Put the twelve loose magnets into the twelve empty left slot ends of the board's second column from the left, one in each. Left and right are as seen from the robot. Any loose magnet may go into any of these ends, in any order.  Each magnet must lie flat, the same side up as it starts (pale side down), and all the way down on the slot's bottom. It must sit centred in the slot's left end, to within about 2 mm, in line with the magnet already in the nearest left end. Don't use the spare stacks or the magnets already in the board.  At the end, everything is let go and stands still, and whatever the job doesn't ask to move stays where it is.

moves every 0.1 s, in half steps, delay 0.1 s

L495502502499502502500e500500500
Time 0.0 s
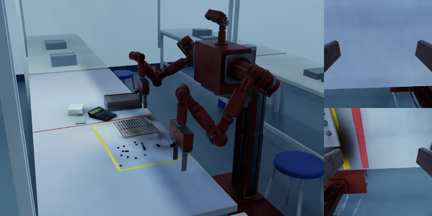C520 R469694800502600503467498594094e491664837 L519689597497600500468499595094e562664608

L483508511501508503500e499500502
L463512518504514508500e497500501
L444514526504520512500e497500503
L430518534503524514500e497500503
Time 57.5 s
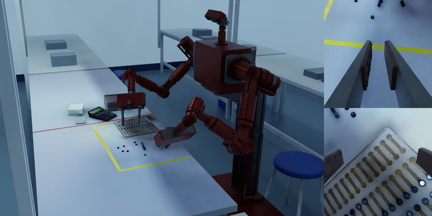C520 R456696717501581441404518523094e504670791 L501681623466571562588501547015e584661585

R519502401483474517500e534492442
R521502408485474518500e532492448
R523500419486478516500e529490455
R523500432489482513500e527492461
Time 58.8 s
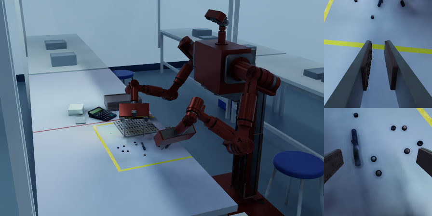C520 R463697689504570429400500495094e515668775 L501681623466571562588501547015e584661585

R501508503500500500460
R501510503500500500460
R501510503500500500460e485510524
R501508503500500500471e481510529
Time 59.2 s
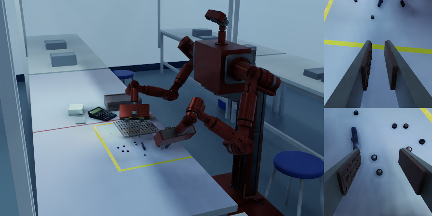C520 R465698688504570429400500495030e515669776 L501681623466571562588501547015e584661585

R498510506502500501488
R499506502
R499506502
R499506502e489506517
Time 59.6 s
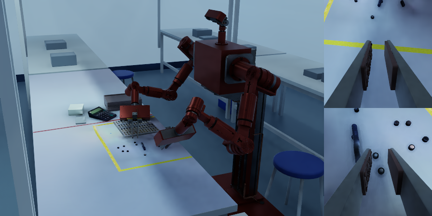C520 R464700689504570429400500495020e513670779 L501681623466571562588501547015e584661585

R502504501e486506520
R499504502
R499504502
R499504502
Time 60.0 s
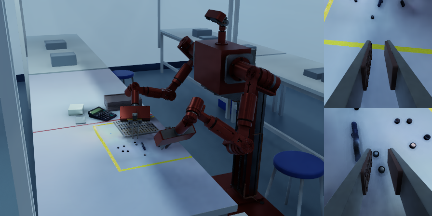C520 R464701689504570429400500495019e511671782 L501681623466571562588501547015e584661585

R499506502
Re487504517
R502504501e487504519
R499504502
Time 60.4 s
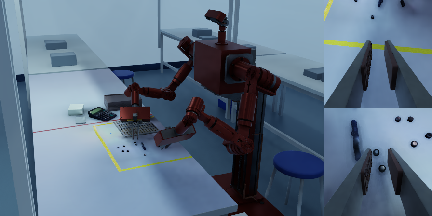C520 R464702689504570429400500494019e511671783 L501681623466571562588501547015e584661585

R500504500
R500504500
hold
hold
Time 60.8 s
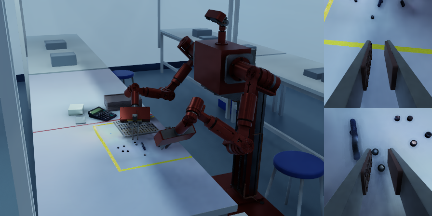C520 R464702689504570429400500495019e510671784 L501681623466571562588501547015e584661585

Re492500510
Re492500510
hold
hold
hold
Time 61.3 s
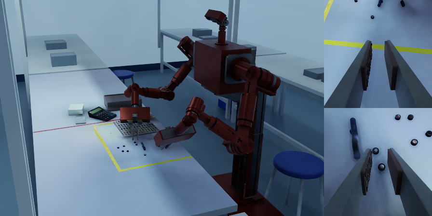C520 R464702689504570429400500495019e509671785 L501681623466571562588501547015e584661585

hold
hold
hold
hold
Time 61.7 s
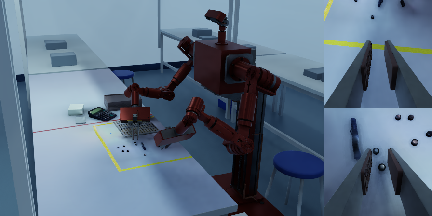C520 R464702689504570429400500494019e509671785 L501681623466571562588501547015e584661585

R500504500
R498506499
R497506501
R499504502
R499504502
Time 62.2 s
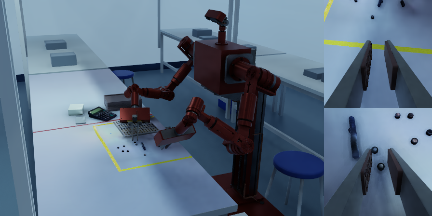C520 R464703689504570429400500495019e509672786 L501681623466571562588501547015e584661585

R498504499
R498506499e489500513
R499504502e488502515
R497504503
